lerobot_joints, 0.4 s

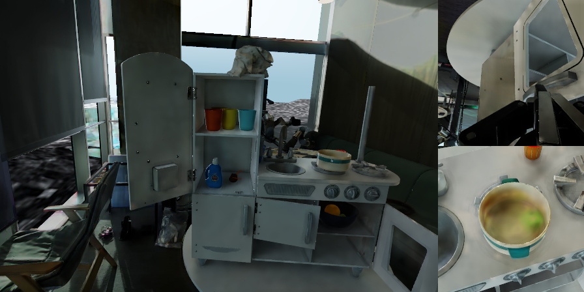R joints 3 13 -75 -134 75 121 -126, 304 -459 -75, 70 5 -71, -5 100 1, 0. Camera 50 510 318, 87 -44 -23, -45 -89 3
{"j1.pos": 2.8, "j2.pos": 13.4, "j3.pos": -75.4, "j4.pos": -133.7, "j5.pos": 74.6, "j6.pos": 121.0, "j7.pos": -126.0, "grip.pos": 0}

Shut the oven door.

{"j1.pos": 6.1, "j2.pos": 11.0, "j3.pos": -75.4, "j4.pos": -140.9, "j5.pos": 73.1, "j6.pos": 122.0, "j7.pos": -136.3, "grip.pos": 0}
